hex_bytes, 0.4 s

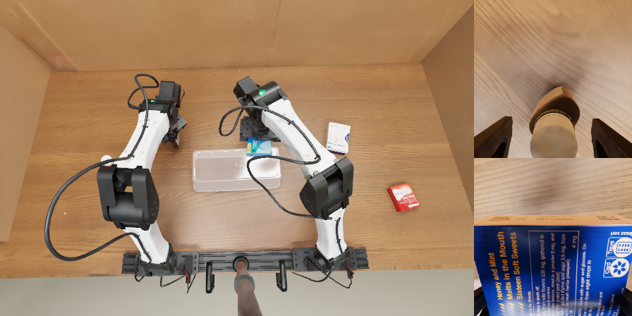R 72 759 325, 4 100 4, 100 -4 -6, 77. L -236 808 370, -24 95 20, 68 2 74, 59. Camera 912, 0 95 32, 100 0 0

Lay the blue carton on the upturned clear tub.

6476417E18127FB7233AD800800800800800800644
